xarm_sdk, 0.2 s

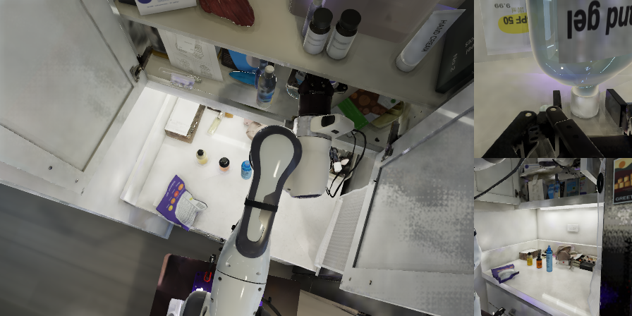R 727 -113 755, 99 7 13, -7 100 0, 49. Camera 224 -11 1433, 29 6 -95, 19 -98 0
arm.set_servo_cartesian([727.1, -112.8, 755.1, 1.3, 82.3, 5.2])
arm.set_gripper_position(480)

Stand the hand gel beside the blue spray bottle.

arm.set_servo_cartesian([732.9, -109.2, 754.1, 2.2, 82.0, 6.4])
arm.set_gripper_position(483)
